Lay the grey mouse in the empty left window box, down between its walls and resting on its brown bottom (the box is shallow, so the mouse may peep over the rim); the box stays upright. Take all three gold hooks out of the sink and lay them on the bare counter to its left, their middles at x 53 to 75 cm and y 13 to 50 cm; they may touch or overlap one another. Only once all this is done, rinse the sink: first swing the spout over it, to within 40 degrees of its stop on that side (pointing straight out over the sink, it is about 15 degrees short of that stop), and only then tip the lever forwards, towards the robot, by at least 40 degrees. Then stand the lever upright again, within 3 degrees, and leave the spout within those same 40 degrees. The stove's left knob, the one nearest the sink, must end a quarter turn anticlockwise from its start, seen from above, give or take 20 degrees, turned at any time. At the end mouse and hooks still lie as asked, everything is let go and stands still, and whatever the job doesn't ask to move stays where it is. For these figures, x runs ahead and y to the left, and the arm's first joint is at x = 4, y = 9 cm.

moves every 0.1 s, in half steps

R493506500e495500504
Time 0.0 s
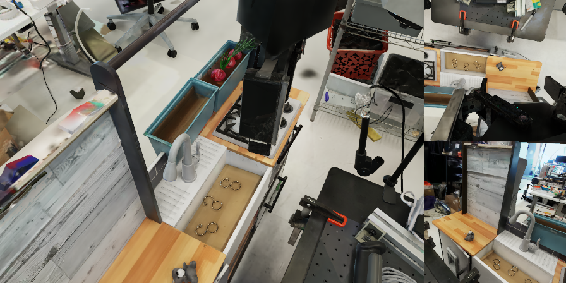C550 R518565309504600497467498406089e627496268

R474524496494504501500e481498513
R444550492488510503500e456494527
R407586485481518506500e425494545
R381622480476526505500e395498560
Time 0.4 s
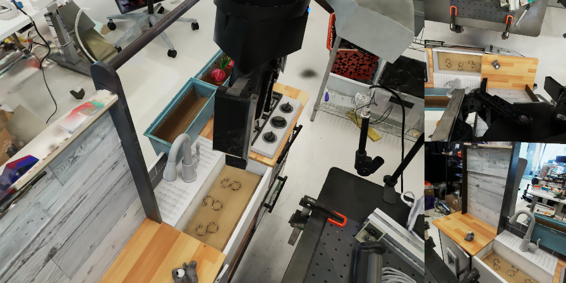C550 R511572308501600491463492408089e621495271

R362658476473534503500e365504567
R353692475473542500500e339518568
R354720476475550497500e318534563
R367744482479556492500e306554552
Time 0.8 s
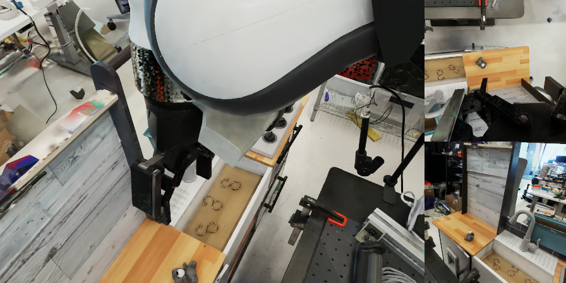C550 R491601303497598478445480419089e601497279

R385762491485562489500e300574537
R418686500494546491500e354560520
R434692509501546488500e356574507
R449700520508552489500e359588494
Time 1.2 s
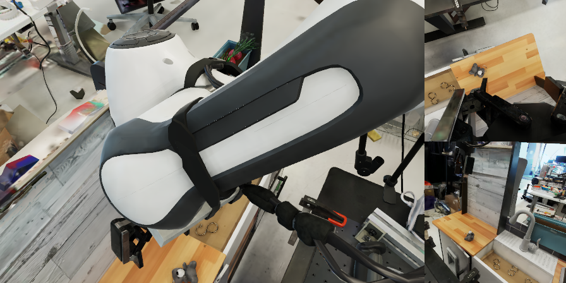C550 R481636302497597475425481437089e577507283

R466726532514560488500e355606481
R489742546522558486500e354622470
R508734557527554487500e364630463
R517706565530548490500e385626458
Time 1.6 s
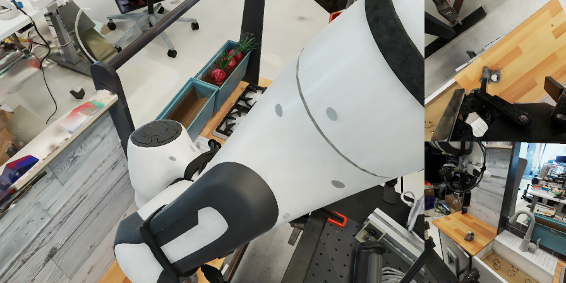C550 R483671307498599485409492459089e558522280

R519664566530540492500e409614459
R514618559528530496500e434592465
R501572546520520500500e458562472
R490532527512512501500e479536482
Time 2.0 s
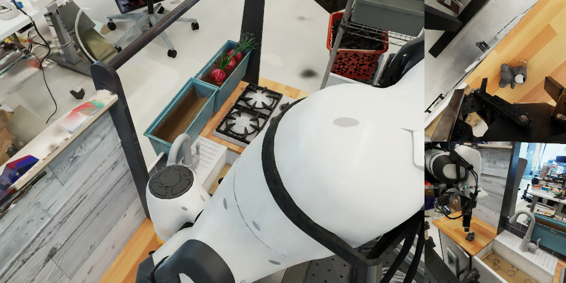C550 R489690314501600497404501471089e548535276

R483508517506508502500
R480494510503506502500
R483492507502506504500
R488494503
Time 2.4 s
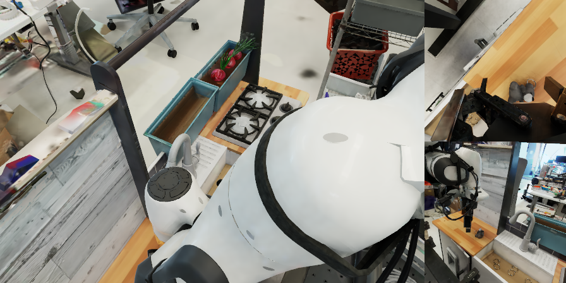C550 R487691316501600499404500473089e547537275

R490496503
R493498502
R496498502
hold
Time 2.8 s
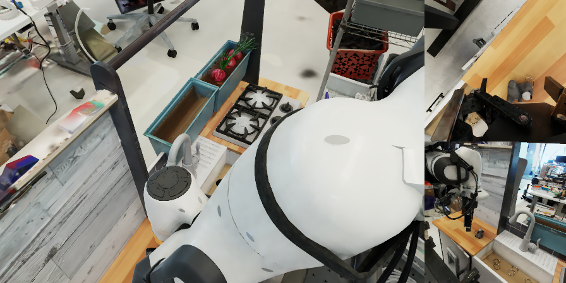C550 R487690316500600499403500475089e547537275

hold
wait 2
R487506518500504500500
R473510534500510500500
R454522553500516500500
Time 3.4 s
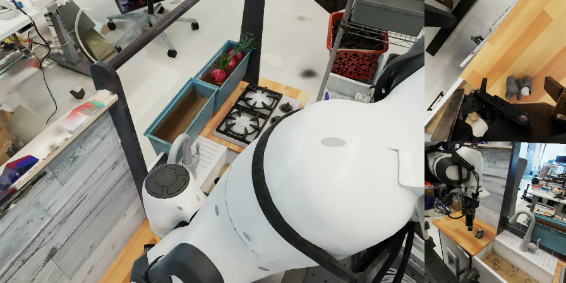C550 R484690319499600501403499478089e546538275

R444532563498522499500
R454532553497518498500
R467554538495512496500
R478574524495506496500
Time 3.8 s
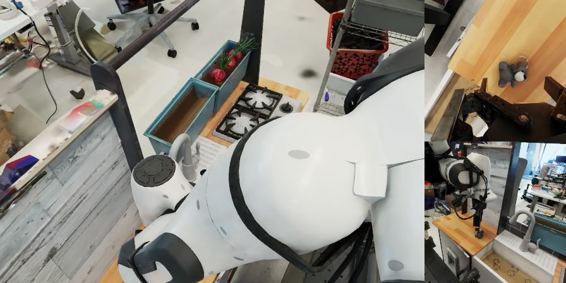C550 R478694327499600502401499486089e543545277

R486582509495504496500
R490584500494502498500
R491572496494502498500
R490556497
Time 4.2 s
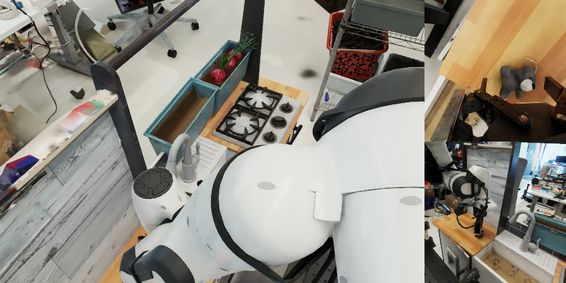C550 R478705328501600502401501487089e539554278

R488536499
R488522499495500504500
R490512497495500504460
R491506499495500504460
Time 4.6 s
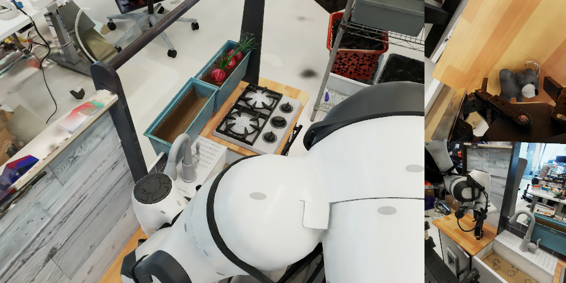C550 R478709328501600502401501487081e539558279

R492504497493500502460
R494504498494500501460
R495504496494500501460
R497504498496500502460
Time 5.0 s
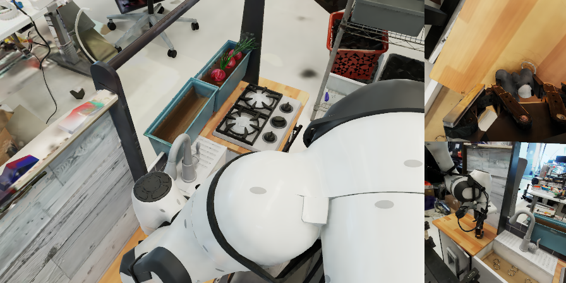C550 R477709328500600501401500488051e539558280

R500504497497498500460
R501502498497498500460
R501500498500498500460
hold
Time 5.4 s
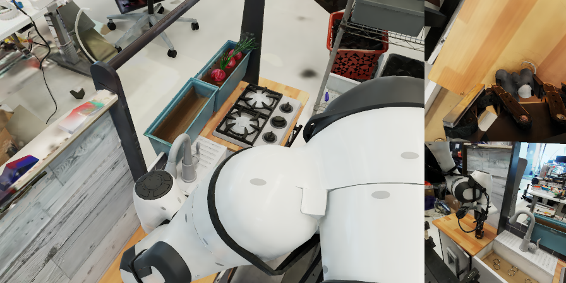C550 R477709328500600499401499488051e539558281

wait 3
R501472498
R500444500
R503400502
R510362507
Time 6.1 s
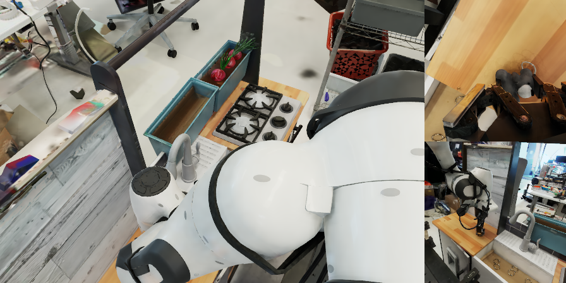C550 R474704329498600501401498487051e540554281

R532344524503490500490
R552340538507480500490
R572352560510468503490
R586368575514462505490
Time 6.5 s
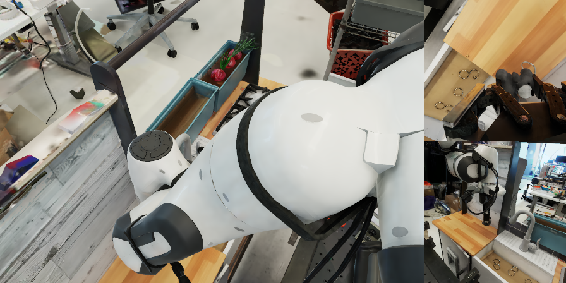C550 R476684337494600506403496475051e545540281

R587384591514460508490
R587396598516460509490
R578412594514462508490
R566426583513464509490
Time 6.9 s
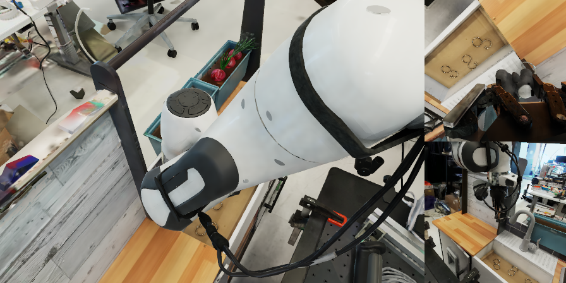C550 R485670354488598513410495456051e553529287

R553438563511468508490
R544448559511468508490
R541452559511468508490
R539454563510468510490
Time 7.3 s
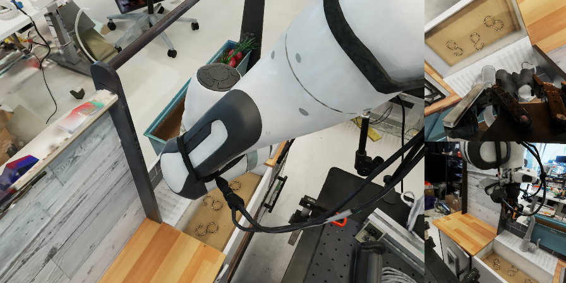C550 R490664366481597517419495441051e559525295

R541454569510470510490
R540454574510470510490
R539454575511470508490
R530464551510478507490
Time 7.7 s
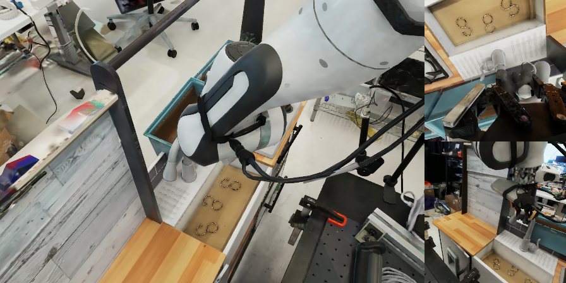C550 R495660380475595519429495429051e565523305

R525466550510478507490
R522466555509476509490
R522464568510472510490
R519470556509480509490
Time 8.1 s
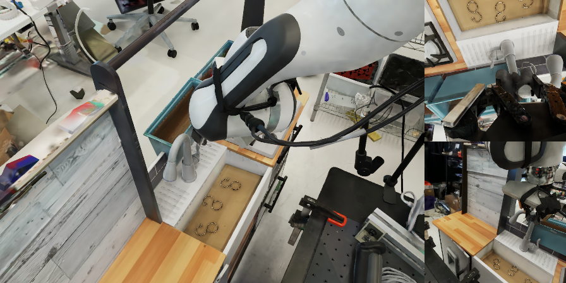C550 R498657389469593520439497421051e572522312

R515470565509478509490
R504474570511474508490
R495476571513474509490
R486486581509482509490
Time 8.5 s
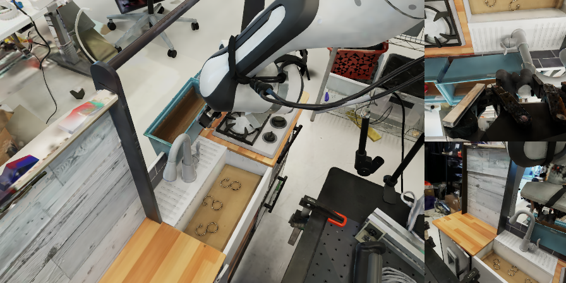C550 R500652398463591521449499414051e578522319

R475500586504490505490
R463510589500494503490
R464514563
R457520565
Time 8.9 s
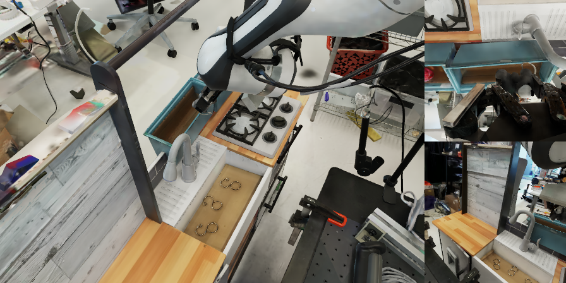C550 R496651411459589522452500412051e578528325

R453522567
R444524578
R453522562
R451536561
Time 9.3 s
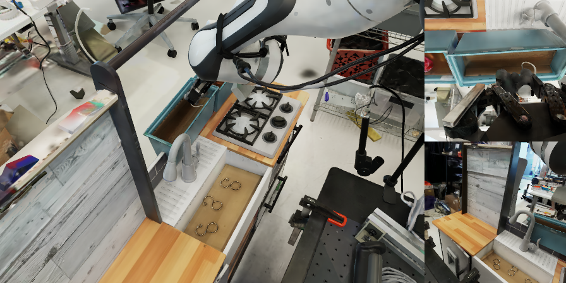C550 R490652420459589521453499411051e575535328

R449550560
R459546549499502494490
R467562538498502493490
R474574528495502489490
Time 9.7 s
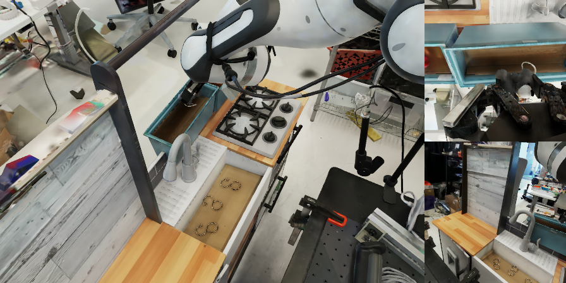C550 R486658425459589521454499411051e571544331

R479580519495502489490
R483582517495502489490
R486568512499502492490
R490554510499502494490
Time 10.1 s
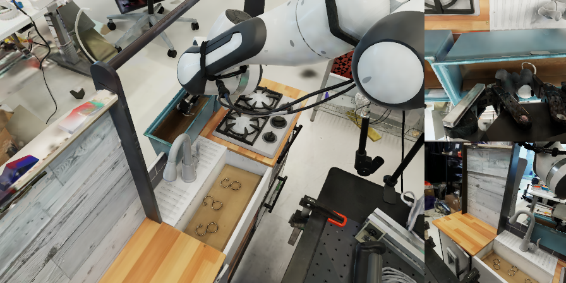C550 R484669427462591519454499411051e568554333

R491536509
R494522508
R495510506
R496506505
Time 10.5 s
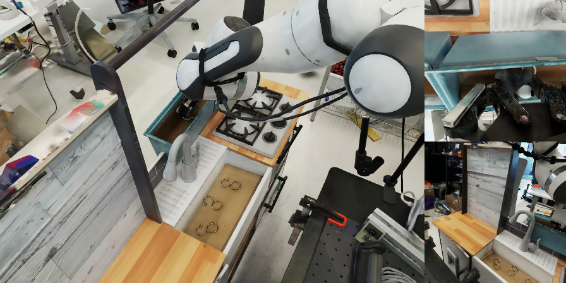C550 R483673428462591518454499411051e567558334

R498504503501502496522
R499504502499502494522
R499504502499502494522
R500504500498502496515
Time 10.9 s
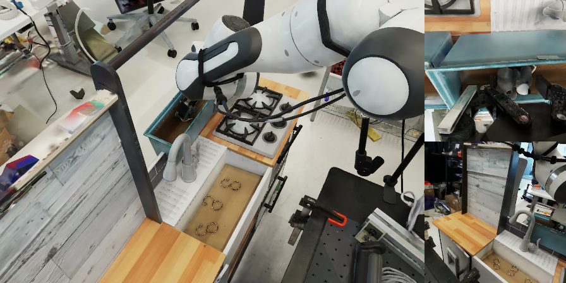C550 R483673428463591519453499412070e566558334

R498504499500502497506
R500502500
R507472498
R514442495
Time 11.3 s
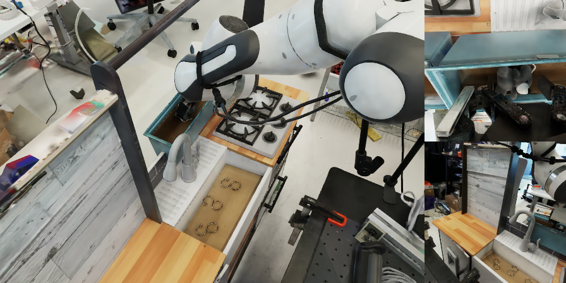C550 R483673428464591519452500412073e566558333

R520412490
R527388480
R529410474
R529440467
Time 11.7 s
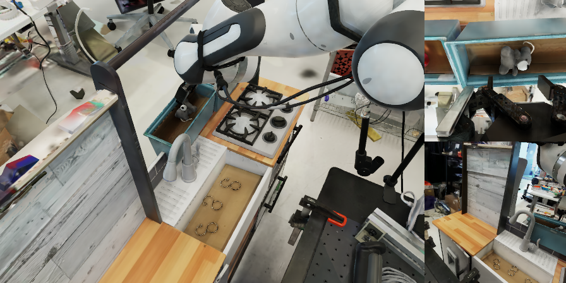C550 R483660430463591521452501412073e567552332

R527472466
R525492469
R522498474
R519494477
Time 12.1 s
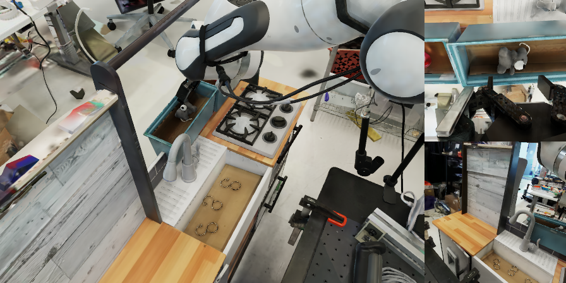C550 R484659429464591520452500412073e568548331

R517492480
R516496482
R512506484
R508512489
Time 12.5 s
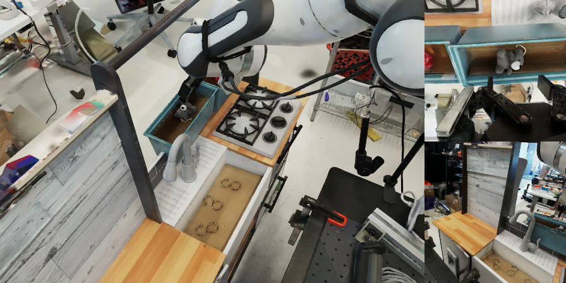C550 R486657427465592519452499412073e569545330

R504512495
R500508500
R495504504
R494500505
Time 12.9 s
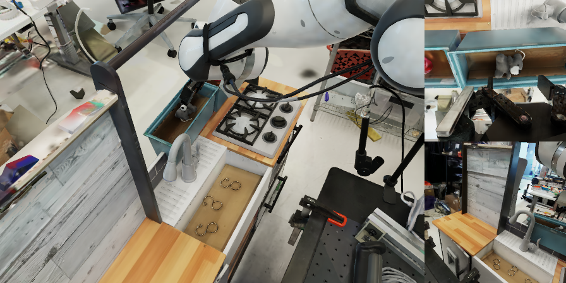C550 R487658426465592519452500412073e569544330

R494500505
R494500505
R495500504
R495500504
R495500504
R495500504
R496500505
R496502505
R498504503
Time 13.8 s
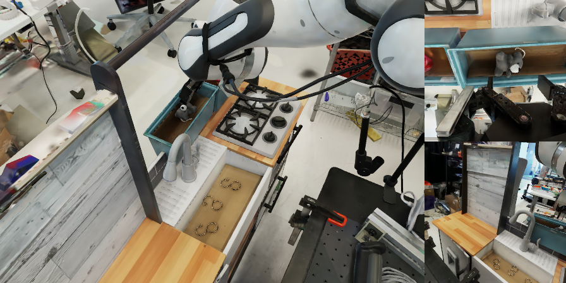C550 R486657426465592519453500412073e569544330

R498504503
R499504502
R499504502
R499504502
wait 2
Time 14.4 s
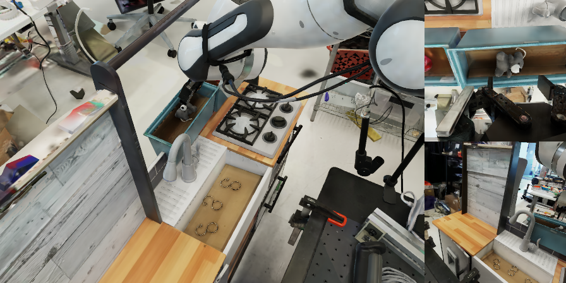C550 R486658426465592519453500412073e569545330

hold
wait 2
R526500492498500496500
R552500486495502494500
R581502480493504490500
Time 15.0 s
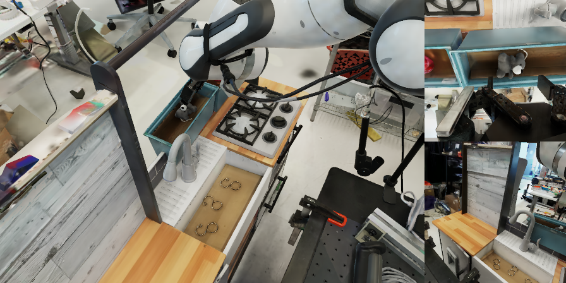C550 R488659427465592519452500412073e569545330

R603502471491504486500
R612496465489506485500
R617498461489506482476
R617504461489506482476
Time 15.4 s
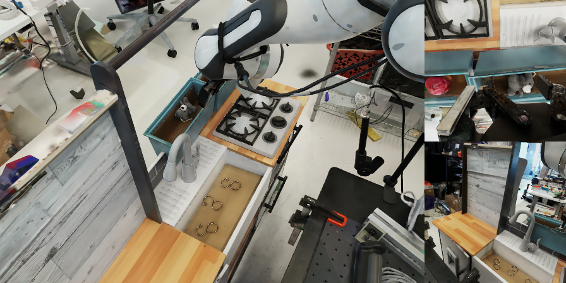C550 R501662427471594516449499414065e572541331

R617510461489504482479
R615520468489504482489
R613528474489504482500
R611532480489506482500
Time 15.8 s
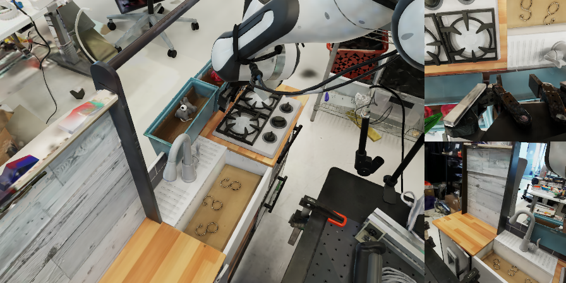C550 R515667425477597512447498415048e574539331

R606536483489506482500
R604540486489504482500
R600544491491504481500
R600550496491504481500
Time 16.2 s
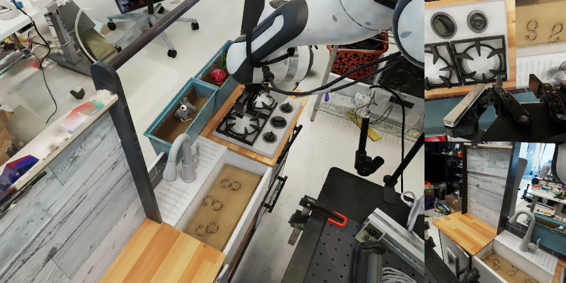C550 R528673425484598508444498417048e576540333

R598554497491504481500
R598554497491504481500
R596556501491504481500
R592556505490504480500
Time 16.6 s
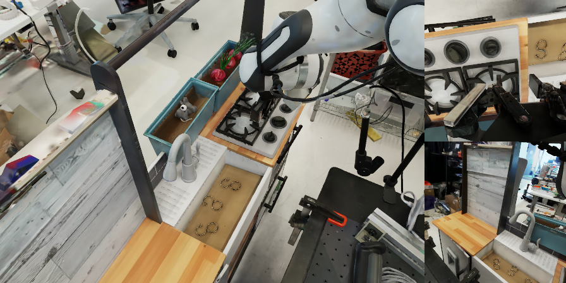C550 R541682425491599504442498418048e577544336

R587556509490504480500
R565560515493504483500
R546562519495504486500
R530558517498504489500
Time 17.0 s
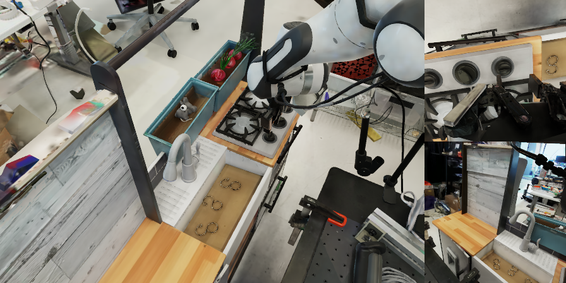C550 R549692426496600500441498419048e577551339

R521544515498504489500
R514534515499502492500
R508526516500504493500
R507522515500504493500
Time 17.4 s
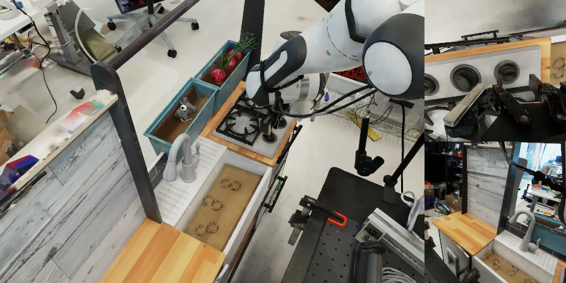C550 R550698427497600500441498419048e577557341

R508518513500504493500
R507516510500504493500
R509514509499504494500
R510514507499504494500
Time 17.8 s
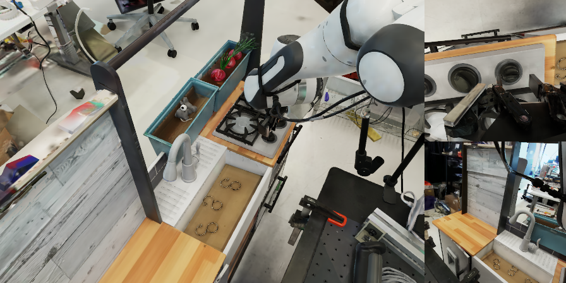C550 R549701428497600500442498419048e576560341

R511516505499504494500
R511510505499504494500
R511506505499504494500
R511500505499504494500
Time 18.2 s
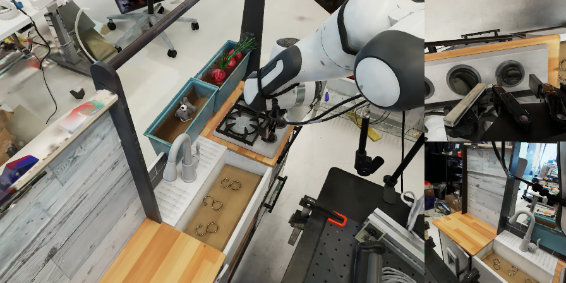C550 R549703428498600500442498419048e576562342

R510496503499506494500
R510496503499506494500
R512496501499504494500
R512496501499504494500
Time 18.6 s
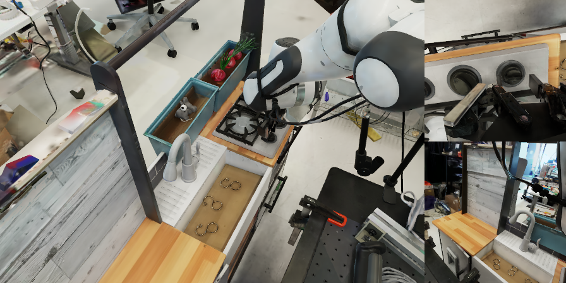C550 R549703428498600500441499420048e576562342

R510496503
R507496500
R504498501
hold
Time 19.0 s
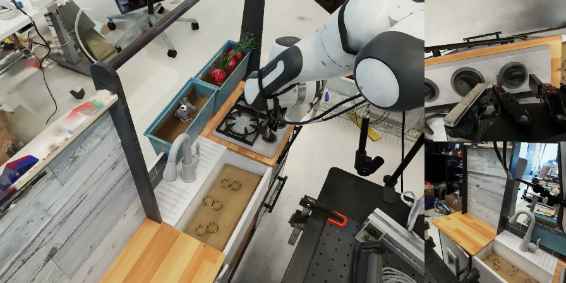C550 R550703428500600499440499420048e576562342

hold
hold
R498498499500498500460
R498498499500498500460
R498498499500498500460
